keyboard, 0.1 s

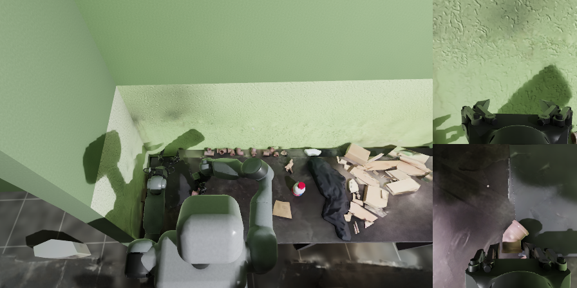R -112 1456 525, -23 96 -17, -50 3 87, 44. L -279 1259 735, 11 28 95, 99 1 -12, 89. Camera 1479, 0 85 53, 100 -1 0

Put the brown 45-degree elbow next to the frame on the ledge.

R> f1 x20
